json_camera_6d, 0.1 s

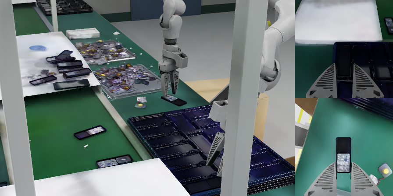R 103 -25 2046, 0 91 40, -76 27 -60, 47. L 211 212 1358, -35 90 25, -37 -37 85, 55. Camera 837, 0 -91 -40
{"right": {"position": [0.103, -0.025, 2.046], "rotation": [0.656, 0.305, -0.691, -0.755, 0.265, -0.599], "gripper": 0.047}, "left": {"position": [0.211, 0.212, 1.358], "rotation": [-0.861, -0.210, -0.464, -0.367, -0.375, 0.851], "gripper": 0.055}}

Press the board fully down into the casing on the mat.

{"right": {"position": [0.105, -0.024, 2.045], "rotation": [0.658, 0.299, -0.691, -0.753, 0.267, -0.602], "gripper": 0.046}, "left": {"position": [0.211, 0.212, 1.358], "rotation": [-0.861, -0.210, -0.463, -0.367, -0.374, 0.852], "gripper": 0.055}}
